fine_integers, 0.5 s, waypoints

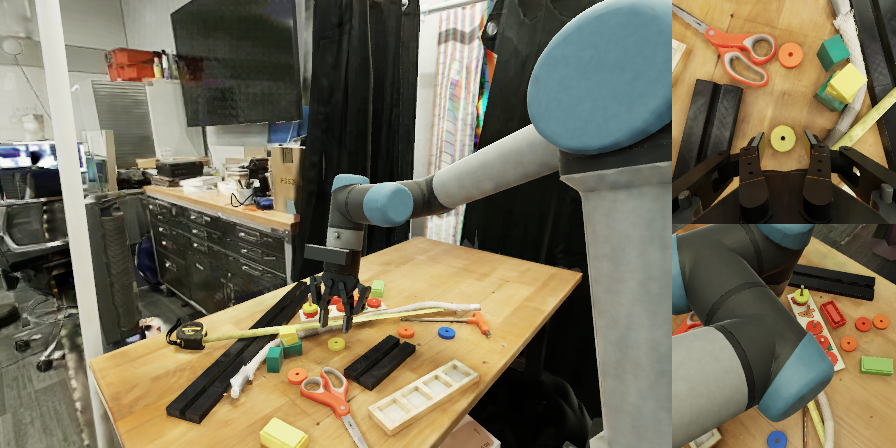R 548 64 57, -8 27 -96, 96 28 0, 43. Camera 80 514 437, 69 -68 -25, -70 -71 -2
54763,6368,5738,-17439,-23240,-2435,4271

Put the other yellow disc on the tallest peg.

54570,6612,2283,-17424,-23257,-2432,4295
